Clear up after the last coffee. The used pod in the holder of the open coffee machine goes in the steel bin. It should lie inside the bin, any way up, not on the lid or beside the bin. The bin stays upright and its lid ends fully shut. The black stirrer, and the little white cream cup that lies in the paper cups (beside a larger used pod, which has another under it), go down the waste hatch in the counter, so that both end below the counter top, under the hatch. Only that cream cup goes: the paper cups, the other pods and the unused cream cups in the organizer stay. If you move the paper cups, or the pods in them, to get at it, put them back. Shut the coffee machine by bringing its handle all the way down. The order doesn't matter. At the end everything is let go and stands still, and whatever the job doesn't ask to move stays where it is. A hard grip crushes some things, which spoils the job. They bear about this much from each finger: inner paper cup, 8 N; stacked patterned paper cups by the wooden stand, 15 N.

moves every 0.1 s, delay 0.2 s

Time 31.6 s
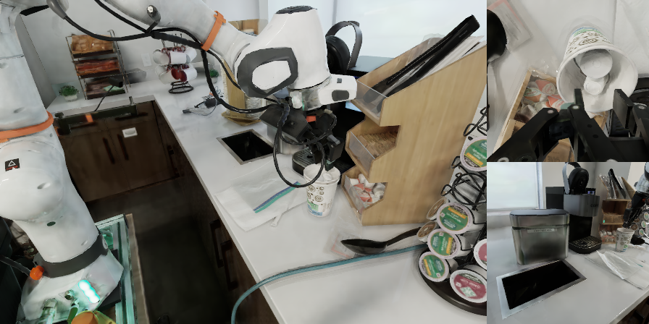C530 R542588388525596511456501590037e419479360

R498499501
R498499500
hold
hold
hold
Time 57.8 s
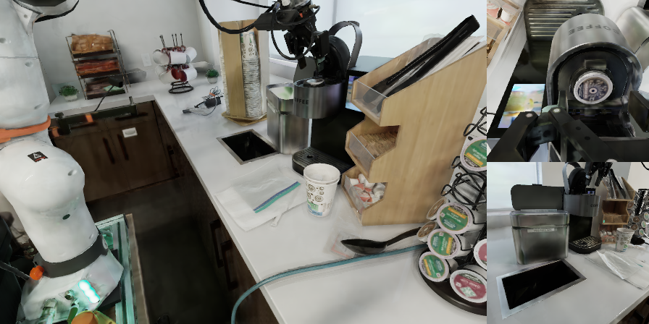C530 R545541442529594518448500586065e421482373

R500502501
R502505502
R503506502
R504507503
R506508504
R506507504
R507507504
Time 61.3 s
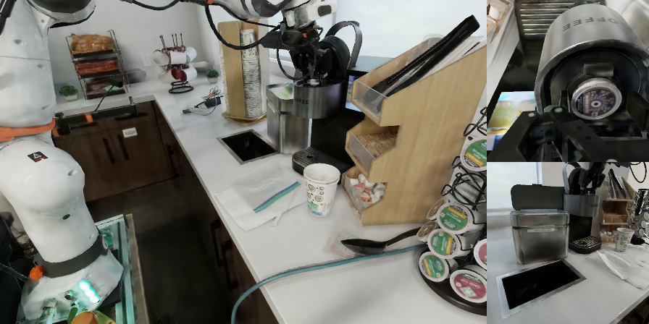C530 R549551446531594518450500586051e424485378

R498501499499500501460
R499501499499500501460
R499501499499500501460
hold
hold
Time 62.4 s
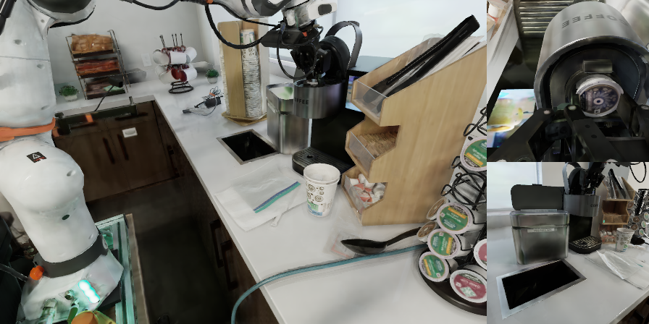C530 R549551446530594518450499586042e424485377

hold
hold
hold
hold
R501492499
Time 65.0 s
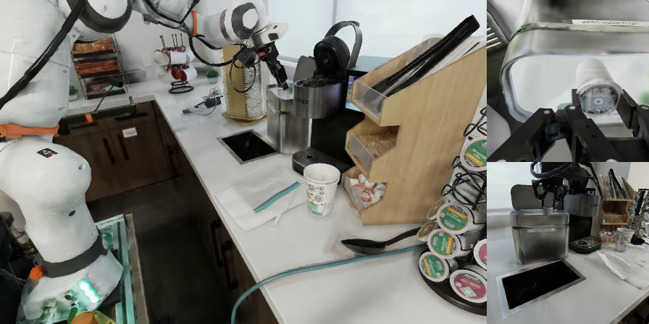C530 R533568493538591516480491598042e425495397

R515531517503496504490
R514529517504496503490
R514529516504496503490
R515530515503496503490
R514526515504496503490
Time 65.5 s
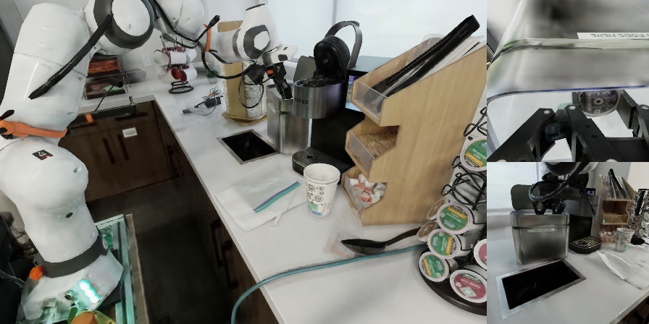C530 R536584494531594515481491598042e432503402

R513522515504496502490
R510511515504496501519
R507502514504496500519
R504494514504496499519
R503491513504496499512
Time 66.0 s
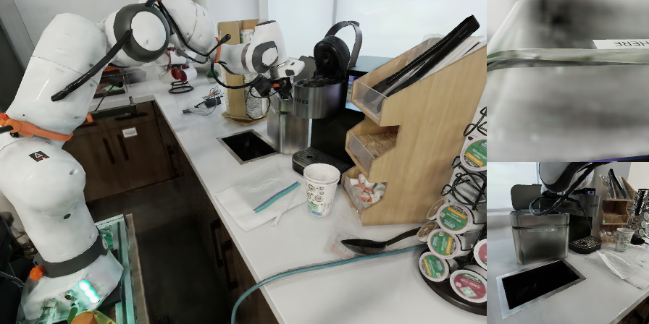C530 R540595495528595514482491598053e436509405

R502491512504497499500
R501492511504497499500
R501494509503497499500
R502497506502498499500
R502499504
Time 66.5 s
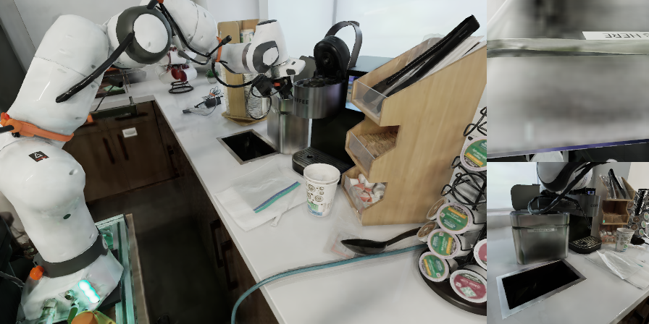C530 R540592497527595517479488597061e437510405

R502501502
hold
hold
hold
hold
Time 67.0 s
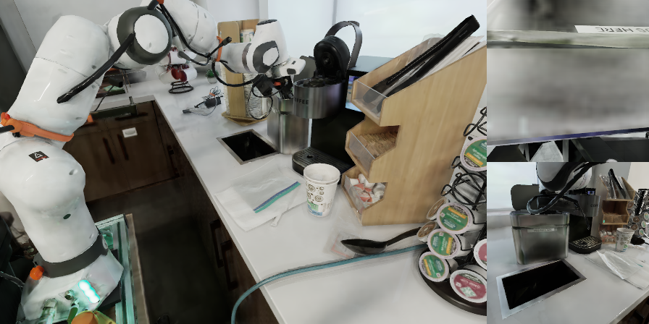C530 R540593498528594519478487597061e437510405

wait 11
R496488499500500499500
R493477498501500498500
R488459497501500496500
R484446495501500495500
R479439491499498492500
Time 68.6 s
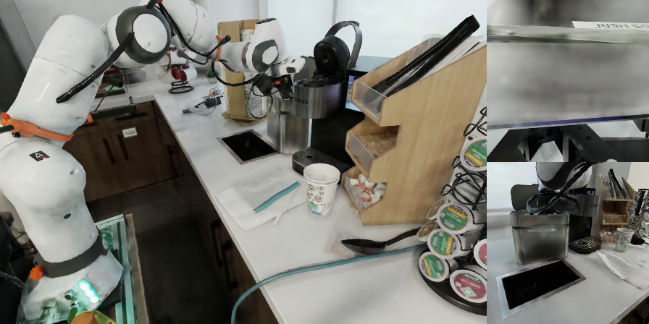C530 R540588499530593520478487597061e435508404

R476437487497497490500
R473434484491487481500
R472431483485477474500
R483438486477465470524
R494446489471457471524
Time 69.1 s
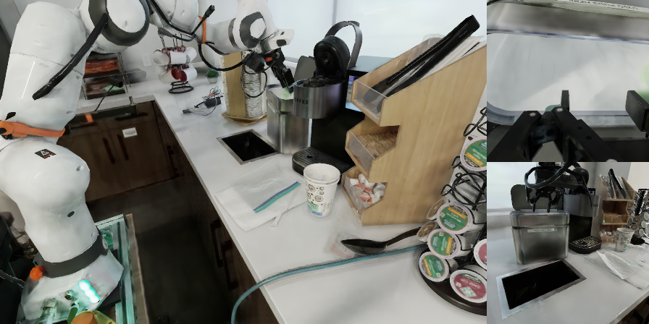C530 R535560499548586519461501592062e426498400

R512458492466452473521
R527467496463450474511
R535472501461450475500
R539471505460450475500
R540475510464454477500
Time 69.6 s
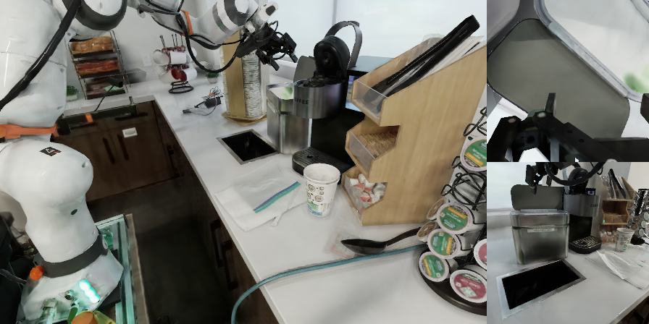C530 R540545497564575519427551546084e423493396

R540479513468458479500
R536494514476469484500
R534507514483478488500
R529518514490487492500
R526525515495493495500
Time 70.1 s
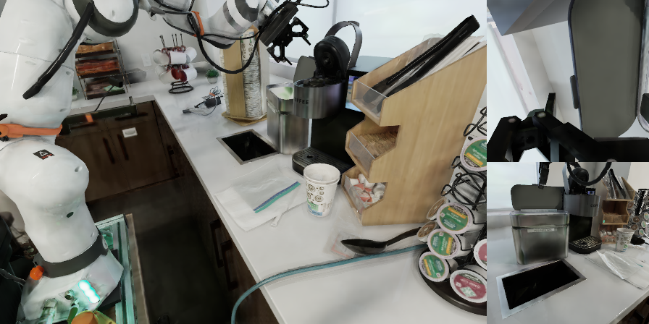C530 R551540499569569523430571496084e428496397

R522525514497496496500
R520522513499497497500
R515512510499497497500
R512504507500497497500
R508498505500498498500
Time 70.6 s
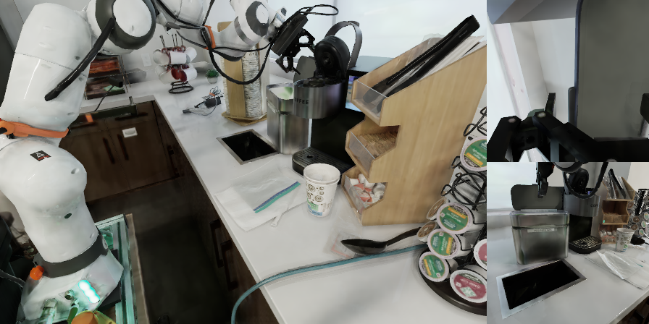C530 R557550502569568523432573490084e432502400

R506496504
R504496504
R504498503
R504499502
R504500501
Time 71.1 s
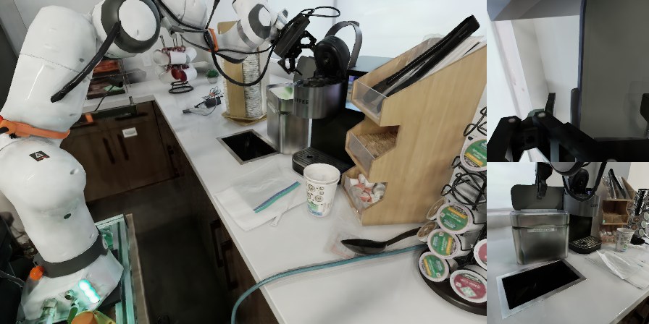C530 R558549503570567525433573489084e434504401

R502500501
hold
hold
hold
hold
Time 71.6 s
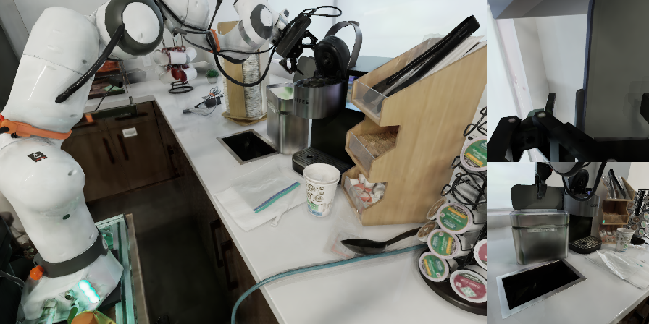C530 R559549503570567525434574488084e435505401

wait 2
R493504498
R487507497
R479506496500500500478
R471502494501500500478
R460494489501501501463
R451487483501502501474
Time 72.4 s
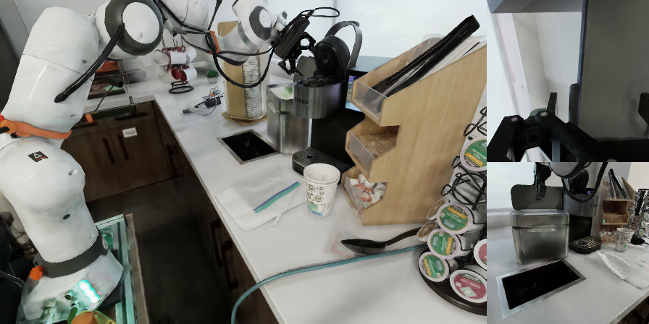C530 R556550505571566525435575486066e432502400

R439493478501502503476
R430500476501502504486
R429514475501502504494
R432526473501503504500
R444534474502503504500
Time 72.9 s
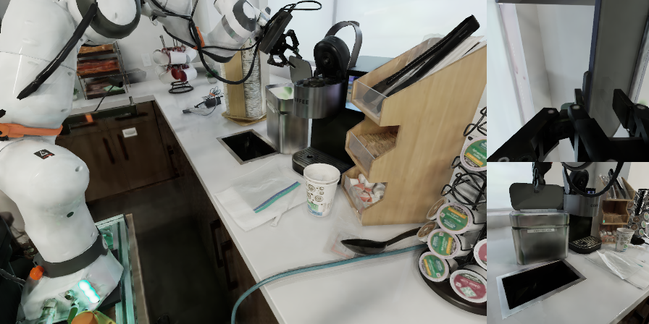C530 R541546504572565525437576485036e425495396

R454538475502502503500
R465536477502502503500
R471533479503502503500
R474526482503502503500
R476520484503502503500
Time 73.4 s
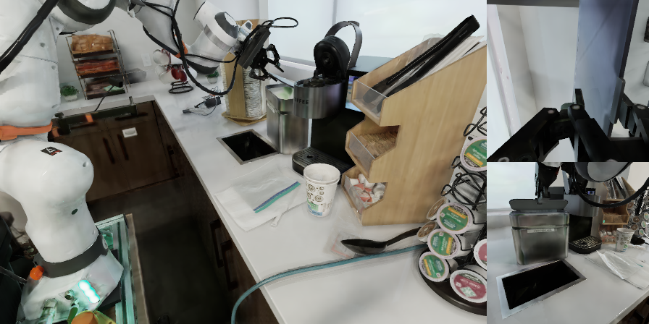C530 R527558500571566524436575485036e418489391

R475513485503501503500
R475508486503501502500
R472503485503501502500
R470499485503502502500
R476498486503502502500
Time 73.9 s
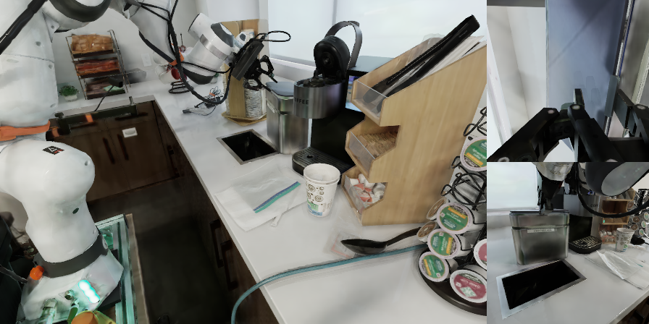C530 R521564498571567524435574485036e416487390

R482498486502502502500
R488500485502503502500
R492501485501503502500
R492501486501503502500
R492501487501503502500
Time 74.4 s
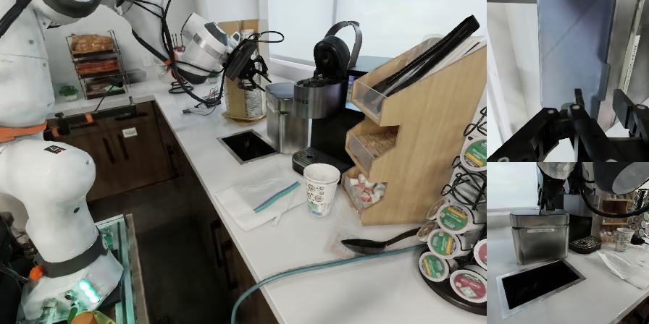C530 R517563498570567525435574485036e414485387

R493501489
R494500492
R497500495
R499499498
hold
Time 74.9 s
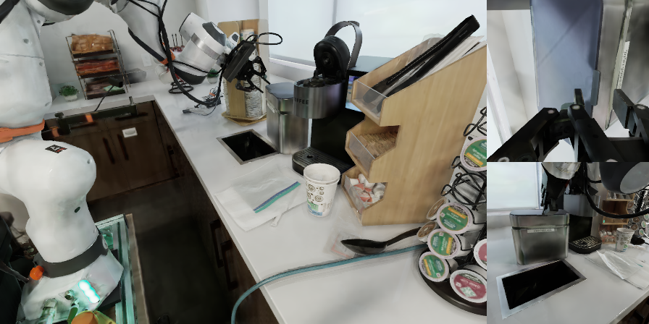C530 R515564495569568525433573488036e413484386

R502500501
R502500502
R502500502
R502500502
R502500502
R502500502
R502500502
R502500502
R502500502
R502500502
R502500502
R502501502
R501501502
R501501501
hold
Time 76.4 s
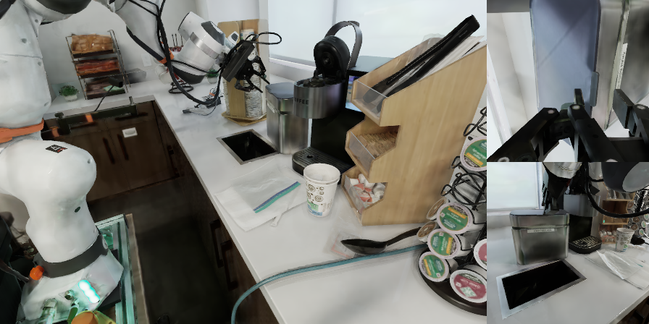C530 R515563495569568524433573488036e413484385

hold
hold
hold
R500488496504503501464
R500477491507506503464
R501457483513511506467
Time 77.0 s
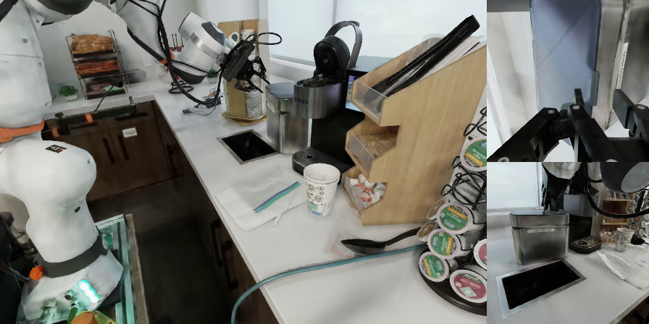C530 R515563495570567524433573489028e413483384

R500440475518515510478
R509427469524521514488
R517420467528525516500
R528420467532528518500
R536423470534530519500
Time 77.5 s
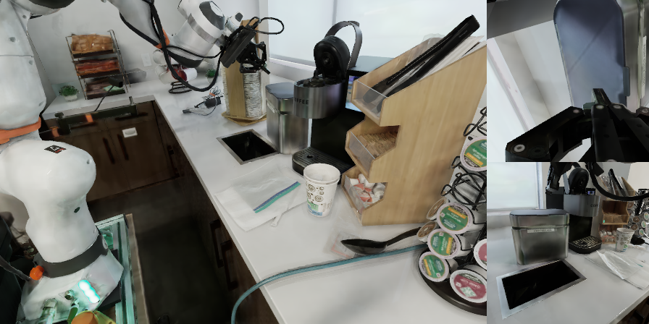C530 R521539487568569526426564523000e412481377

R545429473534530519500
R551434475533529519500
R560445477529526517500
R568455480526522514500
R578469483520518511500
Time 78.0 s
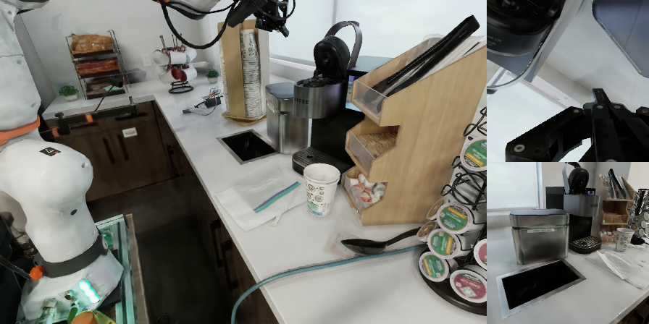C530 R539512474562572531433529568000e415481374

R584480485516515509500
R586486487512511507500
R585488489511509505500
R574495496508506503500
R563502502507503502500
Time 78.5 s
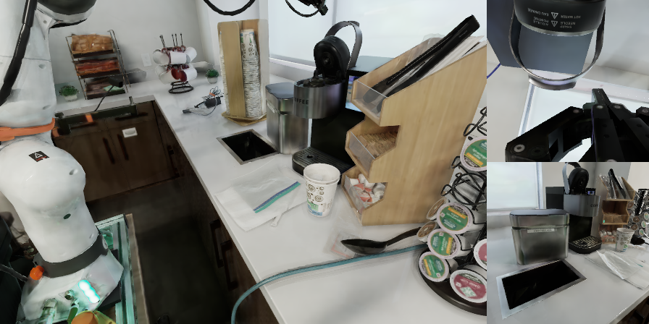C530 R564505465560572533446507584000e427488381

R548512510504500501500
R537519515503499500500
R528521516
R521520515502498500500
R514511510503498500500
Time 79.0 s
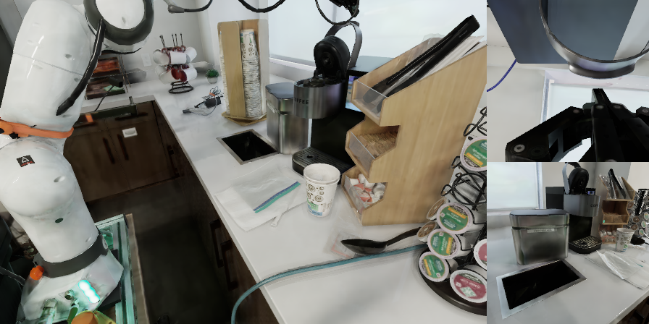C530 R581511465561573533450503587000e442501388

R509502506503498500500
R505496502503498500500
R503493501503498500500
R502494501503498500500
R501496501503498500500
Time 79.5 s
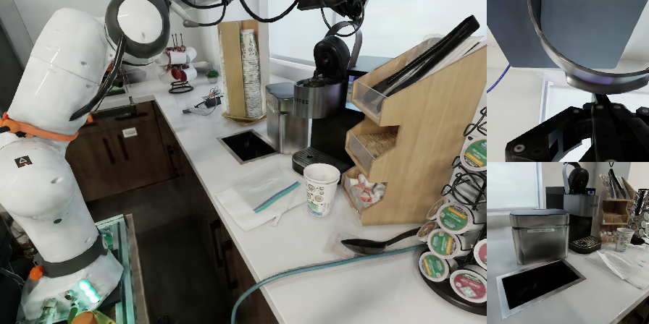C530 R585515468561572533450503586000e446506391

R501498500
hold
hold
hold
hold
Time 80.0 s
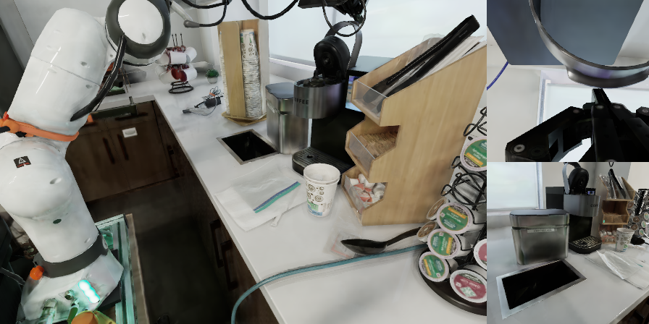C530 R585514468560572535449501586000e447506390

hold
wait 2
R498503498
R494508496
R488511493
R481511490499499502500
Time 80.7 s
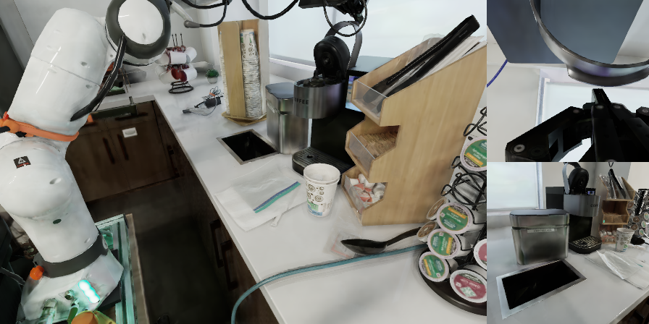C530 R586514468561571536448501586000e446505390

R473506486
R468501483
R463499479
R460499475
R455503471
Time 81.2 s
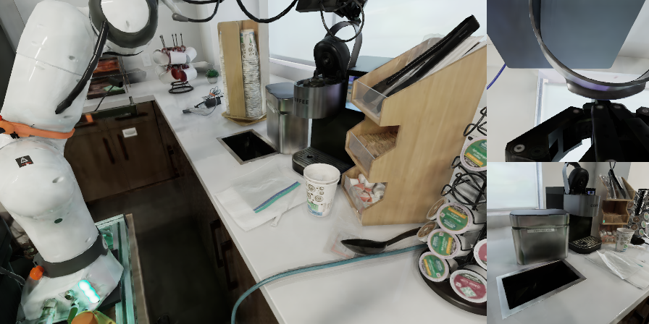C530 R581515466560570538447500585000e440499387

R451506468497501502500
R446510465498501502500
R443512463498501503500
R440517461499502504500
R439521461499502504500
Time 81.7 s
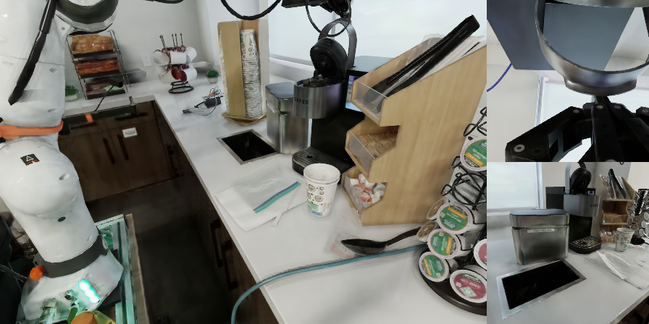C530 R568511458562569538446502584000e427487377

R450521467499502504500
R451526469499502505500
R451528470498502506500
R459525475499502505500
R459529476498502506500
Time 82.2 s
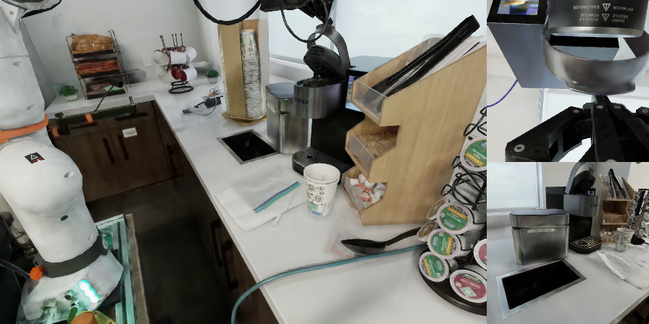C530 R554516449559572536446502584000e415479366

R459533477496502508500
R466529481496502507500
R467533482496502509500
R468537482495502511500
R470540483495502511500
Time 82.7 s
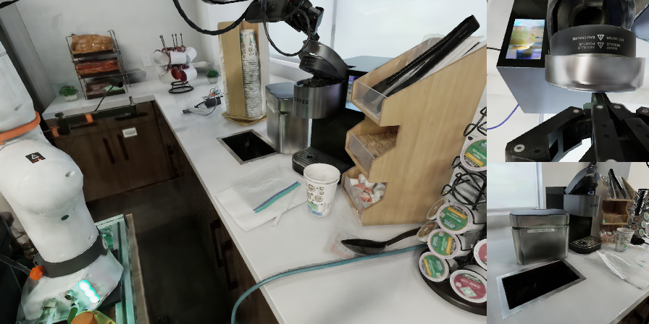C530 R546524444555576534446501584000e410477360

R473541485495502509500
R477536487496502507500
R481531489497502505500
R484526490498503503500
R486523491499503502500
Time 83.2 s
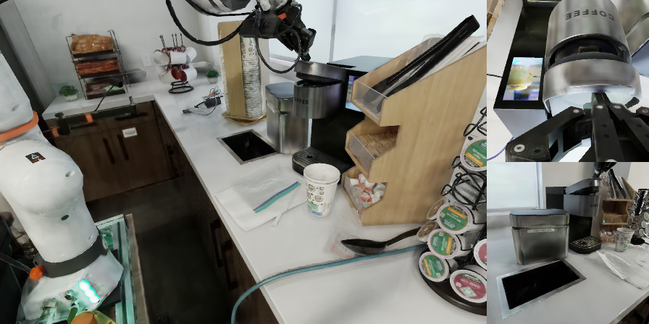C530 R540537441547583530446501584000e409477358

R488522492
R489522493
R490517493
R490517493499502501500
R490517493499502502500
